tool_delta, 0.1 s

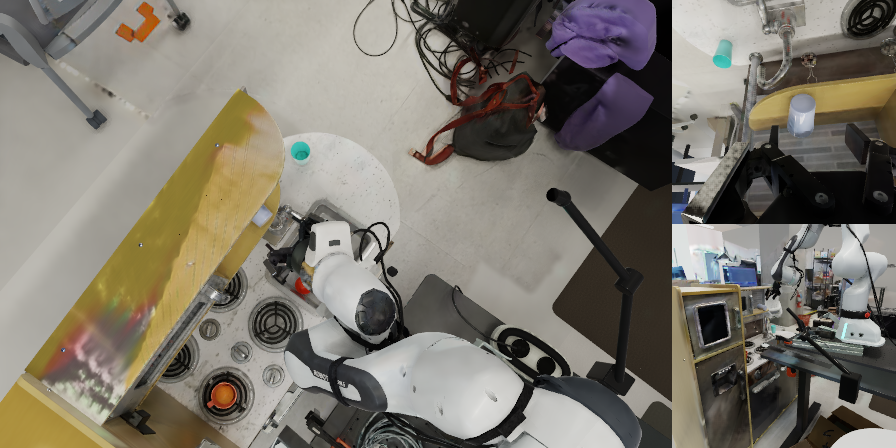R -102 1156 158, -46 77 44, -69 0 -73, 68. Camera 1562, 0 99 15, 100 0 0

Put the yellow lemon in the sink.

R495500523500500500500
